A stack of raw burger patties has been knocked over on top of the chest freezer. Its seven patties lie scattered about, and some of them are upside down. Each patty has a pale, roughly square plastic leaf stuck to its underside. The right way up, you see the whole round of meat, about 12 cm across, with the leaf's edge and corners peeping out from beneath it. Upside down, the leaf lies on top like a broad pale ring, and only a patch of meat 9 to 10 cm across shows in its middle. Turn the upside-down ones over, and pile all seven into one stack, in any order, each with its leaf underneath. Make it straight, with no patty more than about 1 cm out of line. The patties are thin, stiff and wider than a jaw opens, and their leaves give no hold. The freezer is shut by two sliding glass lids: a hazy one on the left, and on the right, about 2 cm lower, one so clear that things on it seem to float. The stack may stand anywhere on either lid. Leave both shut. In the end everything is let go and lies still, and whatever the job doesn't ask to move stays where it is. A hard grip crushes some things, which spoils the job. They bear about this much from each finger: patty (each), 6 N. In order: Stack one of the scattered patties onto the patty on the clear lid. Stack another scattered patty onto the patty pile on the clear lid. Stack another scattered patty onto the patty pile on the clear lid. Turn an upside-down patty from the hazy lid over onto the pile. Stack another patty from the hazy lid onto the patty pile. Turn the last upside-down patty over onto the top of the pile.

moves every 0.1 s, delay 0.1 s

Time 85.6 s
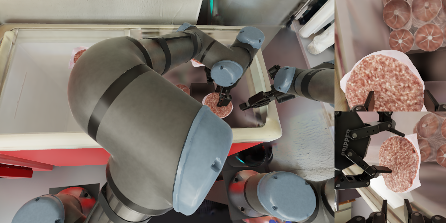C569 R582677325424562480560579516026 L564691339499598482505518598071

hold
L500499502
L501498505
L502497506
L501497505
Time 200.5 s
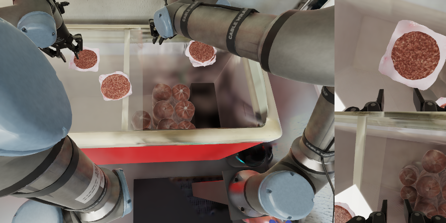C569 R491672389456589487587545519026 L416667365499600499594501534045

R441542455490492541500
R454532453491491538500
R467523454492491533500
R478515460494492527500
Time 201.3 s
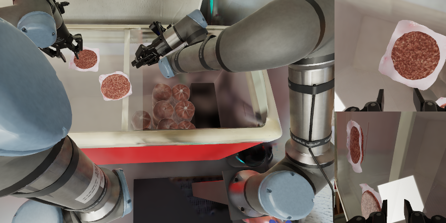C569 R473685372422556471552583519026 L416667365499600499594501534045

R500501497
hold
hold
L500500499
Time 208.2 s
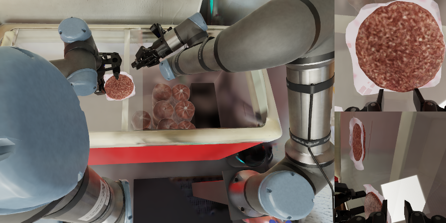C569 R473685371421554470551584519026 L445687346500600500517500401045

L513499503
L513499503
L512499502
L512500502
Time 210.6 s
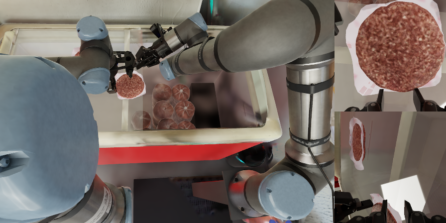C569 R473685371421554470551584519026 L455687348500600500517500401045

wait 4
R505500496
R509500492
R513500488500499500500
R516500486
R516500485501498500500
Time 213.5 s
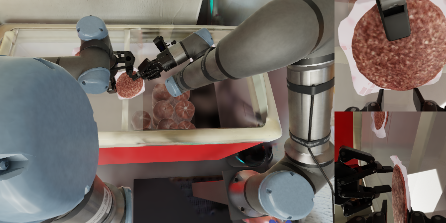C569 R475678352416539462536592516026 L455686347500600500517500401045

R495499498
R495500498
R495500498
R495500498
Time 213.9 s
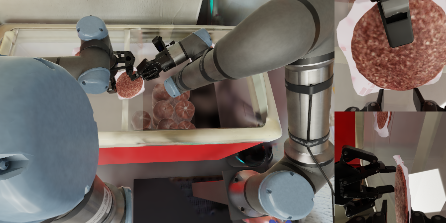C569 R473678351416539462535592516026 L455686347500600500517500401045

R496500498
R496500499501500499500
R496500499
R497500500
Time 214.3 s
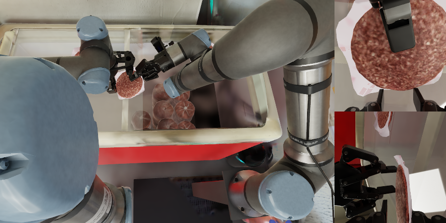C569 R472678351416539462536592516026 L455686347500600500517500401045

R498499500
hold
hold
hold
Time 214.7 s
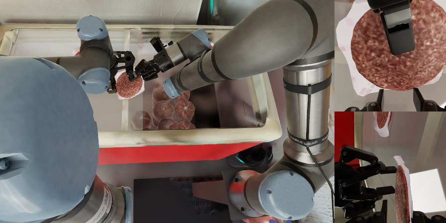C569 R472677351416540462536592516026 L455686347500600500517500401045

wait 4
R500500500500500500485
R500500500500500500485
R500500500500500500485
hold
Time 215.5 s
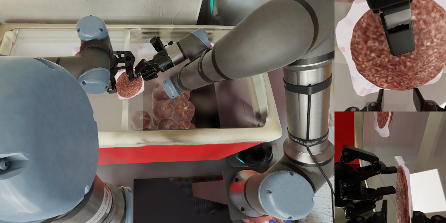C569 R472677351416540462536592516012 L455686347500600500517500401045

hold
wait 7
R500495500499500501500 L494495498
R500490500499500502500 L489489495
R504478501497500505500 L481477492500500500526
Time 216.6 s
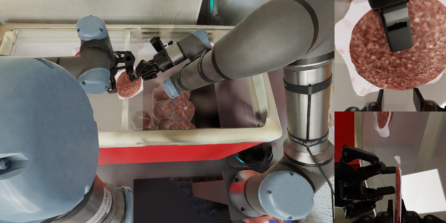C569 R472677351416539462536592516011 L454686347500600500517500401045

R507467503496500508500 L475467489500500500526
R511459505495500511500 L472459487500500500526
R513453506495500512500 L470454486500500500526
R510463505496500510500 L476464489500500500512
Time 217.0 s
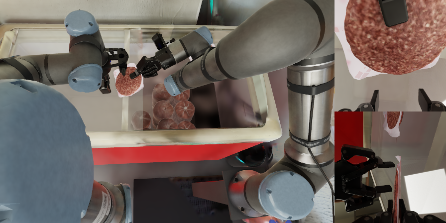C569 R474669351414532461529595513011 L448678345500600499517499401071

R507474504497501507500 L484474493
R505485503499501504500 L490484496
R503492502 L495491499
R502496501 L497495500
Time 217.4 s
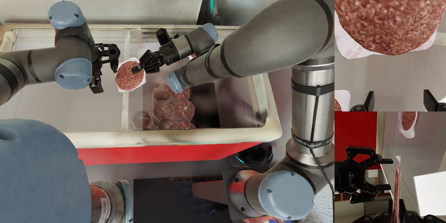C569 R475663352412526461524596511011 L445672343500600499517499402071

R501498501 L498497500
hold
hold
hold
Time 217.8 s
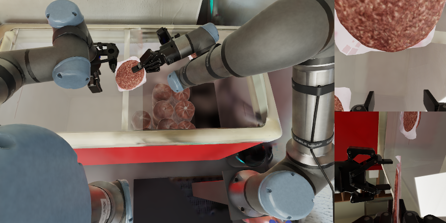C569 R475663352412526461524597511011 L444672343500600499517499401071

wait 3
R508502509500501500500
R531504532500507500500
R566507563500514499500
R608510592500522499500
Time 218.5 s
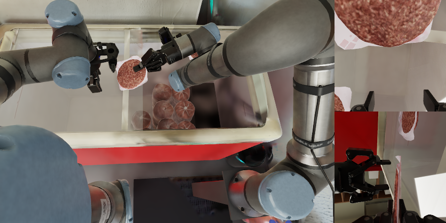C569 R480663356411526464524596510011 L444671343500600500517500401071

R596510580500520499500
R625511589500524499500
R596508564500518500500
R622510568500522500500
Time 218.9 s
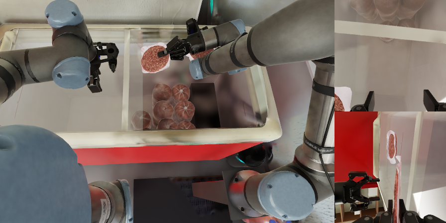C569 R506666378406527481527596505011 L444672343500600500517500401071

R594508549500517500500
R615510550500520500500
R619510545500520499500
R596508533500516499500
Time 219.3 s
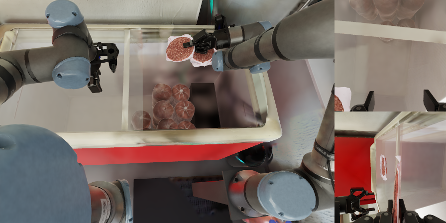C569 R532668390404527496527596501011 L444672343500600500517500401071

R580506525500513500500
R551504515500508500500
R531502509500505500500
R516501505
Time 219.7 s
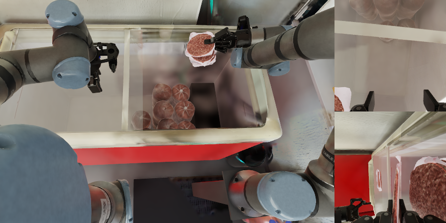C569 R550669396404528506528596498011 L444672343500600500517500401071

R508501502
R503500501
R502500501
hold
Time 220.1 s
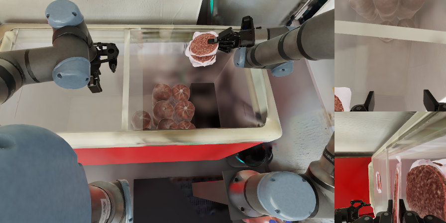C569 R552669396404528507527596498011 L444672343500600500517500401071

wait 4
R499505500500500498500
R499515500500500495500
R499519500500500493500
R499517500500500494500
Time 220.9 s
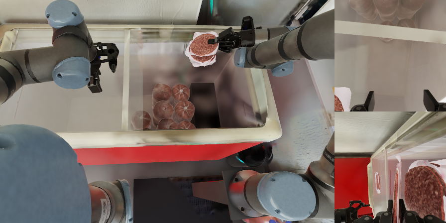C569 R552671397405530507530596498011 L444672343500600499517499401071

R499513499500500495500
R499508499
R499504499
R499502499
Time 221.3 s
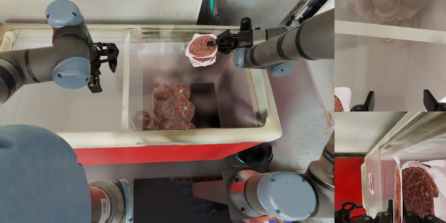C569 R552674397406533507533594498011 L444672343500600499517499401071

hold
hold
R498497499500500500515
R497493500500500500515
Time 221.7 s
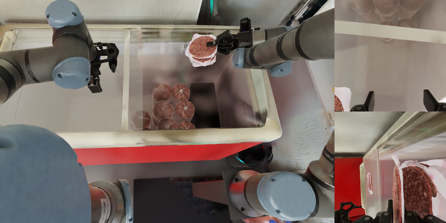C569 R552674396406534507534594497011 L444672343500600499517499401071

R498498500499500492515
R500505500499500484514
R507508500499500481500
R513507499499500481500
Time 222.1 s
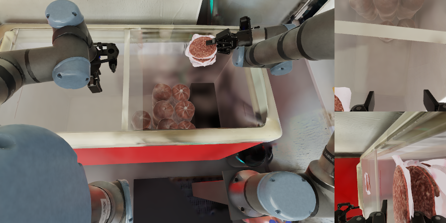C569 R552675396410543507543590497026 L444672343500600499517499401071

R519505499499500482500
R523503498499500484500
R522501498499500486500
R523501498499500488500
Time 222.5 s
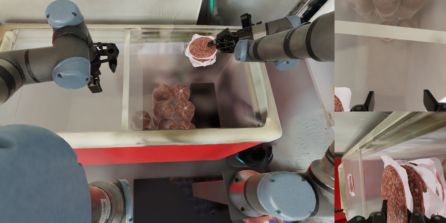C569 R555676396416554506554584496026 L444672343500600499517499401071

R524500498499500490500
R525500499499500491500
R522499499500500493500
R522492500500500495500
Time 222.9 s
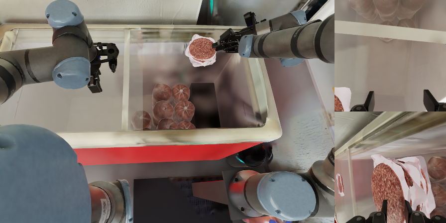C569 R561676395421561506561579495026 L444672343500600499517499401071

R522486500500500496500
R522465500500500495500
R521446500500500494500
R516434500500500495500
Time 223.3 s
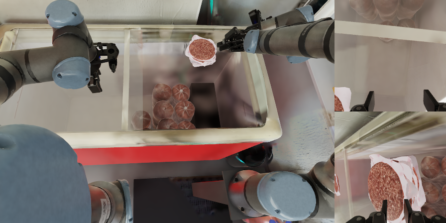C569 R566671395424565505564576495026 L444672343500600499517499401071

R511427500500500496500
R507443500
R504460500
R502477500
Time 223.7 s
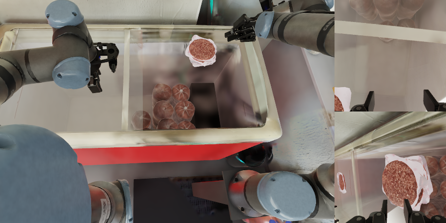C569 R568656395426567505567574494026 L444672343500600500517500401071

R502488500
R501494501
hold
R500502501
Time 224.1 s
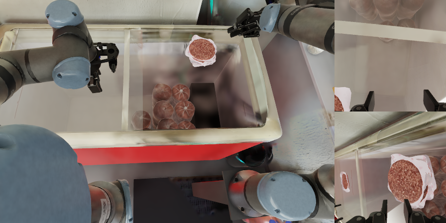C569 R569652395426567505567574495026 L444672343500600500517500401071

R500504501
R500504500
R500504500
R499504500
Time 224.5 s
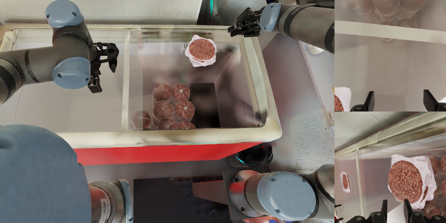C569 R569652395426567506567574495026 L444672343500600500517500401071

R499503499
R500502499
hold
hold
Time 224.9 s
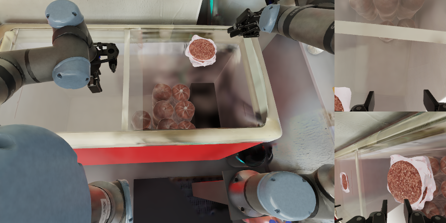C569 R569653395426567506567574495026 L444672343500600500517500401071

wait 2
R492502500500499501500
R469510500501496501500
R435521499501492503500
R395534492501486504500
R359546480501481506500
